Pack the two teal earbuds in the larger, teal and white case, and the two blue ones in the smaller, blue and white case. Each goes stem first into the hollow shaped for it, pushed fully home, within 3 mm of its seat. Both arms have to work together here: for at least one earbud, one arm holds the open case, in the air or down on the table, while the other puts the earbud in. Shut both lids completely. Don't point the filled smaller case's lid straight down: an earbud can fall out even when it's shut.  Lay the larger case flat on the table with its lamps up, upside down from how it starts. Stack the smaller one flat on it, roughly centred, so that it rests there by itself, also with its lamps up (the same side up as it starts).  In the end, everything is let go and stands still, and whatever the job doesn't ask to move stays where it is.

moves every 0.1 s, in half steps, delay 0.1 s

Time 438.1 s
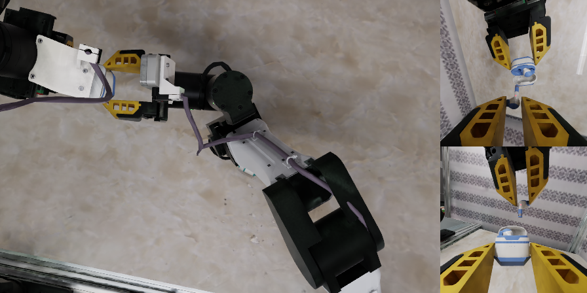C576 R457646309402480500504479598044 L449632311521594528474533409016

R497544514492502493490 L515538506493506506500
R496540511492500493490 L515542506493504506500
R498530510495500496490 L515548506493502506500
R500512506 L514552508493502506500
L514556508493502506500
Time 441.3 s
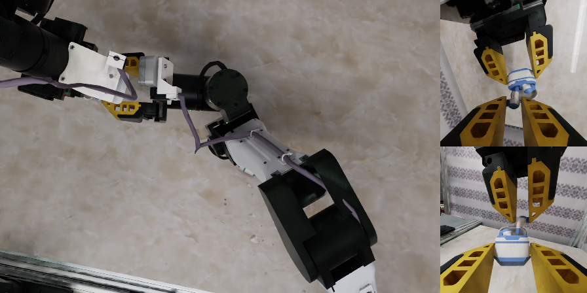C576 R456652310401483501504482598044 L453643313520596520470525408016

L501496498
L501496498
hold
L501496498
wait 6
L499494497
L496492494503500499500
L496492494
L498492495
L498492495
L498492495
L498492495
L498492495
L498494495
L495500496
L494506498
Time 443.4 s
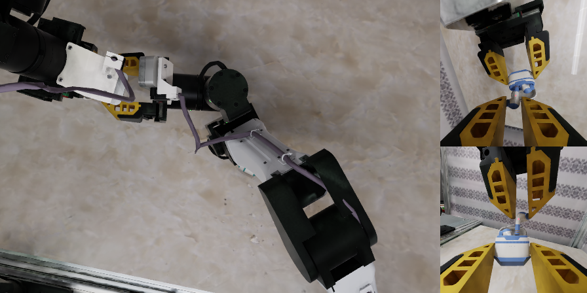C576 R456652310401483500504481598044 L454642312522595521471527408016

L494510500
L496508500
L497506503
L497504503
L497504503
L497504503
L497504503
L497502503
L499502504
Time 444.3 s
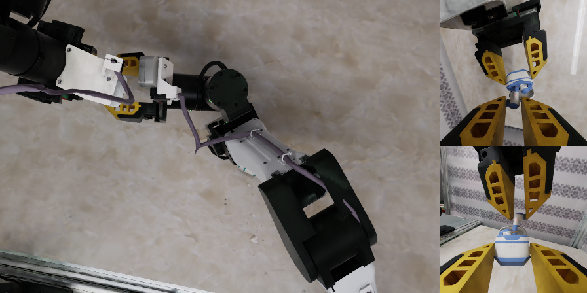C576 R456652310401483500504481598044 L453642311522596520471526408016

hold
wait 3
L501504503
L501506503
L502510501498498499500
L502512501
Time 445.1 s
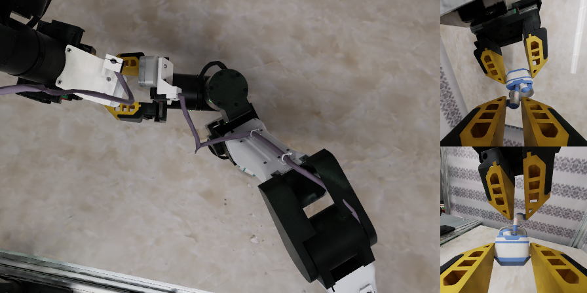C576 R456652310401483500504481598044 L453643311521596520471526408016

L503512503
L505512504
L507516505
L509518504
L509520504
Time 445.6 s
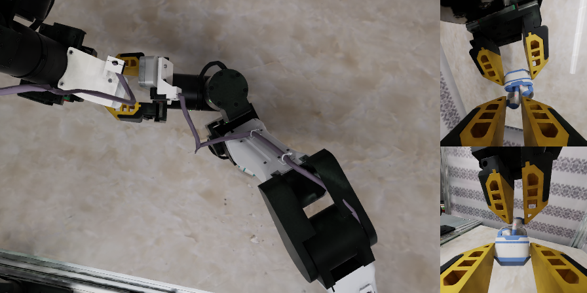C576 R456652310401483500503482598044 L453645311520596520471525408016

L511520504
L511518504
R501494498 L511514504
R501490498 L510510502
R501490498 L510510502
